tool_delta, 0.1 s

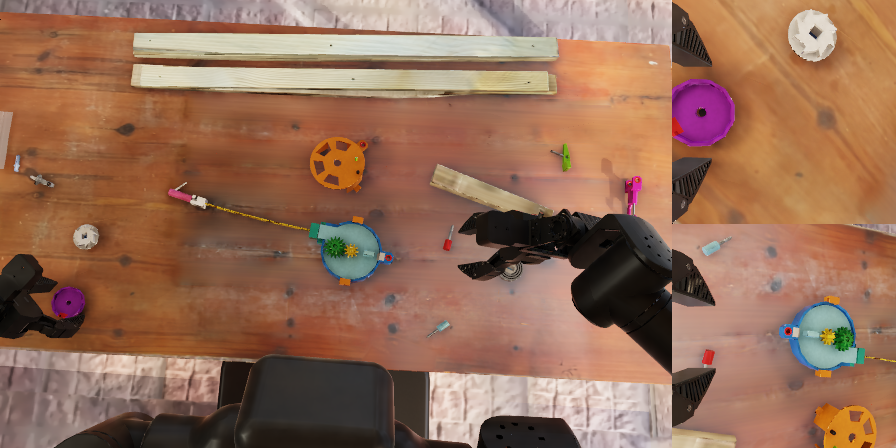R 238 992 182, -42 91 3, 7 0 100, 59. L -536 1107 94, 18 97 17, 69 0 -73, 85. Camera 1122, 0 97 23, 100 0 0

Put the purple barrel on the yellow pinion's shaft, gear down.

R500500500500500500501 L501500501500501500460
